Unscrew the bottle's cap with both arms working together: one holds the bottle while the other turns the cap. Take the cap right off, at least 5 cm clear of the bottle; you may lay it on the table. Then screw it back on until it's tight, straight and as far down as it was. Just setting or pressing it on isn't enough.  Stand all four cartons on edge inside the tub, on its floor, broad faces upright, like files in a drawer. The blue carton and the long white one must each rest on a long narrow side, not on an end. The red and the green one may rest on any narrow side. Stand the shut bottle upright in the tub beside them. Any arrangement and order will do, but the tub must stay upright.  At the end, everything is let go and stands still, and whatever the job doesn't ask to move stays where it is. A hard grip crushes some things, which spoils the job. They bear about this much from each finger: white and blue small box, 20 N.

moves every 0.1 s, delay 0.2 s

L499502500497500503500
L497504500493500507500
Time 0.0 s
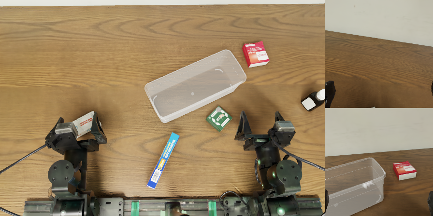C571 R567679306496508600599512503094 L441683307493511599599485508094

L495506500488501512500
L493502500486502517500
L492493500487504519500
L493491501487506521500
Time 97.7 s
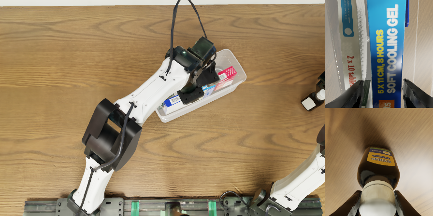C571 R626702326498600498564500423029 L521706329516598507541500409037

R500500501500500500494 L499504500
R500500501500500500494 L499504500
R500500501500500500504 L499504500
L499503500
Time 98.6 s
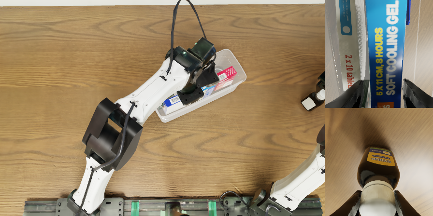C571 R626702326498600498564500423029 L521707329515599507542500409037

hold
R501491501502500499500 L500496501501500500500
R501483501504500498500 L500491501502500499500
R498468501507499497500 L500484502503500498500
R495454501509499496500 L501477502505500496500
R496456502509499496500 L501477503505500496500
R486460501510496497500 L501467503507500494500
R474468497508493499500 L501457504509500492500
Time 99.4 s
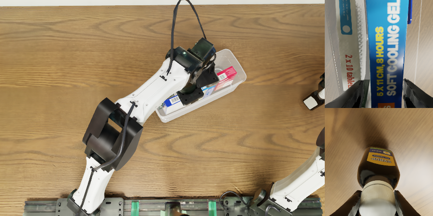C571 R625695325501600502564501423029 L521707329515599507542500409037

R469474493506492501500 L502453504509500492500
R460482491505490502500 L503454502509501490500
R456489489504489502500 L504459501508502488500
R451492487504488503500 L504461498507503486500
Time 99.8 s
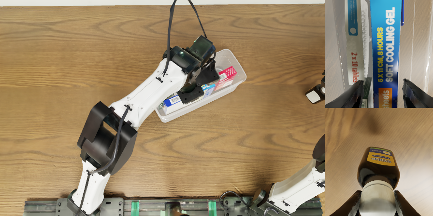C571 R619686324502599510568506427029 L521700330519597512542503409037

R464493493504490502500 L502466497504503488500
R465493493505490502500 L502469496503504487500
R463494491505488502500 L504473496503506485500
R454493488504486503500 L504474493503507483500
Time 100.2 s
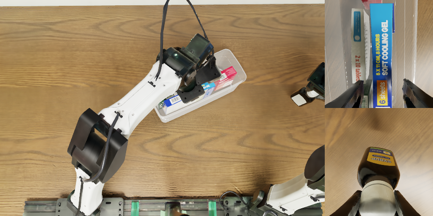C571 R607684321500599513575509435029 L522695329528595515542502409037

R465493493504489502500 L503474493503507485500
R465494493504489503500 L504473492503508485500
R462496490504487503500 L506473493504509483500
R455495488504485503500 L506473491505509482500
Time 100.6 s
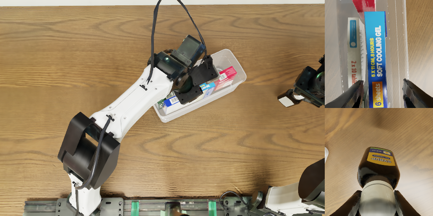C571 R596682318497599516582512444029 L524694328540591515538498408037

R466495492504488503500 L504474492504508486500
R466495492504488503500 L504474491504508486500
R463497489503486503500 L506474492505510483500
R456496488504483504500 L505475490505510482500
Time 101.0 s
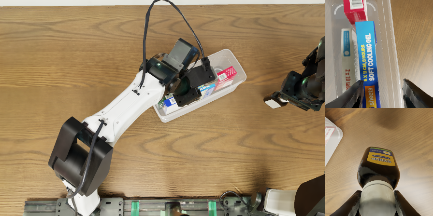C571 R585680316493598519588515455029 L525693326551585514533496406037

R455494488504482504500 L505475488506511482511
R454495487504481504500 L506476487506512481511
R458497487503483504500 L505476487506512483505
R458497486502482505500 L505477487506513482507
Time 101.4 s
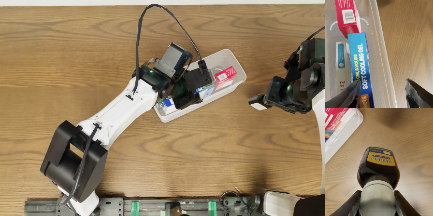C571 R571677313488597521595518473029 L527693324565575513525495403047

R459496487502482505500 L506476487508514482507
R462497487501483504500 L505476487507513483500
R467498487501485504500 L505476486508514483508
R473499488500488504500 L505475487509514483508
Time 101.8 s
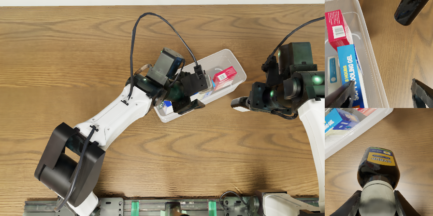C571 R558675310481596522597521492029 L529693321576565509515496401054

R477500488500489503500 L504476487508513484500
R484502490499493503500 L504476486509514482508
R490502492499495502500 L504475485510515481508
R494502493499497502500 L502477486508513485500
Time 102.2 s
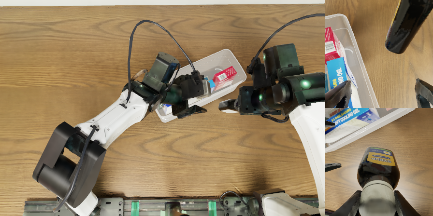C571 R552674309477595521597523502029 L532692319585553504505501400065

R495503493499497502500 L502479486507513487505
R495503494499498502500 L502479488509514486505
R495502494499498502500 L501482488509513486500
R496501496 L501487488508513487500
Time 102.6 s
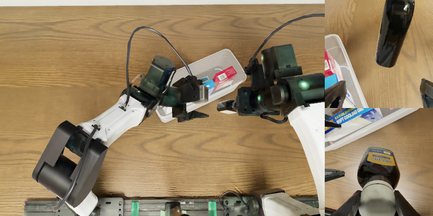C571 R551675308477595520597523502029 L534689316591541498494508400073

R497501497 L500491488506513489500
R498501498 L499494491504510492500
L497495494502507495500
L497494496502505497500
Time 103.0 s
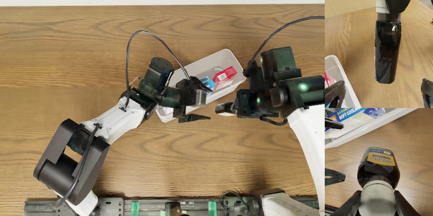C571 R550675307475595519597525504029 L535687314595531491486515402073

L497494498502503497500
L497494499502503497500
L497494499502502498500
L497495499501502498500
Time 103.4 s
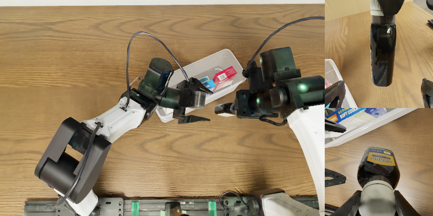C571 R550675307475595519597525504029 L535687313595530489484515403073

L499496499
L499496499
L500497500
L500498500
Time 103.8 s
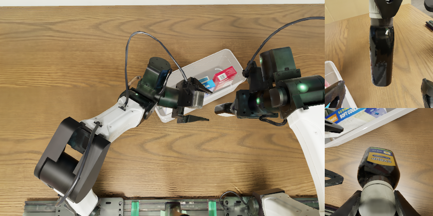C571 R550675307475595519597525504029 L534686313595529487482516403073

L500498501
L500498501
L500498501
L500498501
hold
L500498500
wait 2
L506501500
L511503500
L520508498501500501500
L526514498
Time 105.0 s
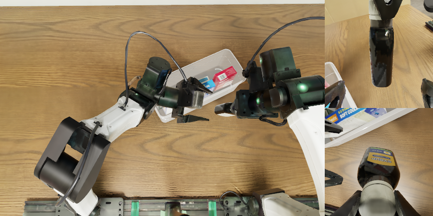C571 R550675307475595519597525504029 L534685313595527488483519403073

L523515497498500502500
L523513500498499502500
L523508503
L522507502
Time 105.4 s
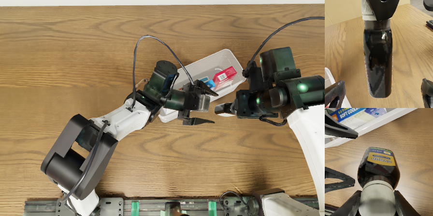C571 R550675307475595519597525504029 L539688312595528487482519404073

L521506502
L519505502
L519504502
L518505502
